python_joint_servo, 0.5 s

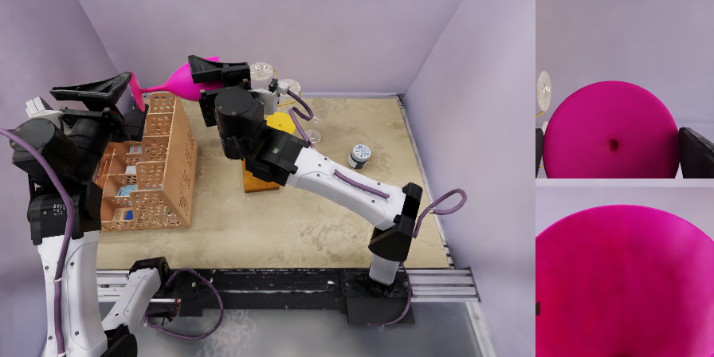R joints 64 107 114 -6 48 89, 334 141 472, 96 27 0, 0 1 -100, 79. L joints 9 47 70 -21 15 -90, 285 271 476, 99 -10 1, -1 -1 100, 76. Camera -112 11 859, 48 -1 -88, 0 -100 0
right.servo_j([1.114, 1.859, 1.982, -0.100, 0.841, 1.561])
right.gripper.move(0.079)
left.servo_j([0.157, 0.823, 1.215, -0.368, 0.253, -1.565])
left.gripper.move(0.076)

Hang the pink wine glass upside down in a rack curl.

right.servo_j([1.114, 1.859, 1.982, -0.100, 0.841, 1.562])
right.gripper.move(0.087)
left.servo_j([0.157, 0.826, 1.220, -0.371, 0.253, -1.565])
left.gripper.move(0.060)
